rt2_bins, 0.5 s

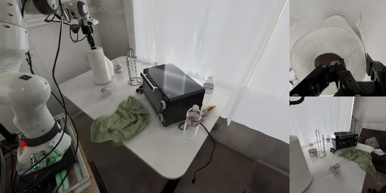R 433 544 272, -1 0 -100, 12 99 0, 37. Camera 154 -572 635, 42 66 -62, 81 -58 -7

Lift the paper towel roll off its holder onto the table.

0 127 128 128 128 128 128 254
